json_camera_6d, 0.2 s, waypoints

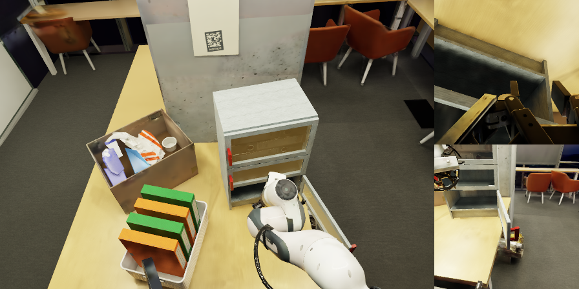R 199 244 1235, -4 30 95, -84 50 -20, 42. Camera 1389, -7 -67 -74
{"arm": {"position": [0.199, 0.244, 1.235], "rotation": [0.540, 0.809, -0.232, -0.841, 0.504, -0.199], "gripper": 0.042}}

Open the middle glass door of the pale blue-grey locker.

{"arm": {"position": [0.088, 0.224, 1.210], "rotation": [0.214, 0.968, -0.132, -0.976, 0.208, -0.063], "gripper": 0.042}}
